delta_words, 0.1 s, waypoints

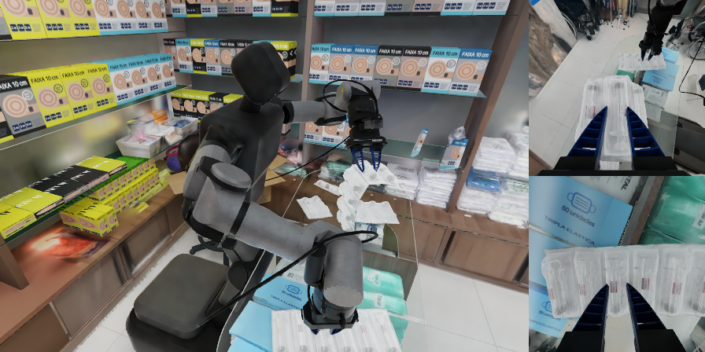R 148 675 425, 1 98 21, 100 -1 0, 29. L 324 404 778, 2 72 -70, -100 0 -3, 32. Camera 693, 0 48 88, 100 0 0

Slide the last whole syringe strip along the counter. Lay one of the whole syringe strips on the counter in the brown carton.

R right 0 cw 1 tipleft 1 close 29 L right 10 away 10 tipaway 0 close 32
